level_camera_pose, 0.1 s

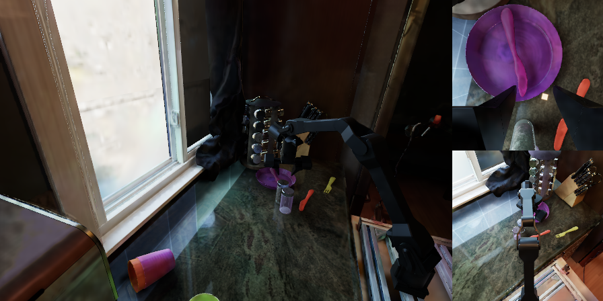R 261 466 827, 8 95 32, 98 -3 -17, 50. Camera 546, 0 40 92, 100 -1 0
R565616457508595532598497483050

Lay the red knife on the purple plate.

R577614450518594531591496459048
